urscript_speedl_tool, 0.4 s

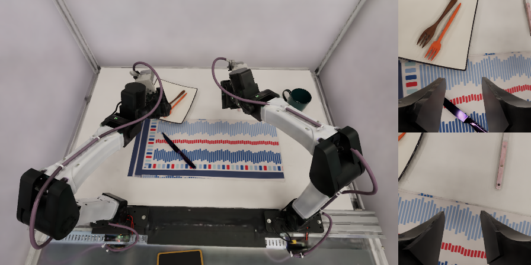R 115 676 538, -17 62 76, 98 4 18, 45. L -137 659 494, 28 52 81, 94 -30 -14, 44. Camera 842, -1 87 50, 100 1 0

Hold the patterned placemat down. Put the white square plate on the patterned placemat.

speedl(in_tool([-0.141, -0.193, -0.049, 0.31, -0.55, -0.48]), a=5) # right
rq_move(132) # right
speedl(in_tool([0.003, -0.125, 0.030, -0.21, 0.19, -1.18]), a=5) # left
rq_move(178) # left
